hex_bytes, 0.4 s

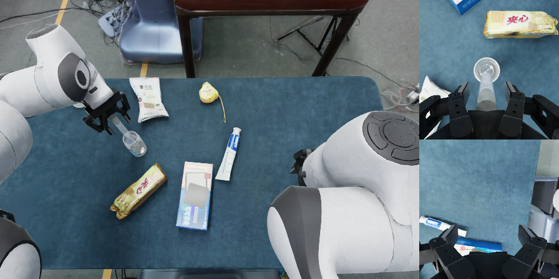R 191 578 116, -1 100 2, 5 2 -100, 85. L -297 714 355, 18 96 -19, -69 -1 -72, 51. Camera 887, -2 92 39, 100 2 0

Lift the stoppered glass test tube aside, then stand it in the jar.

80080080080080080000080B7FA830800800800666
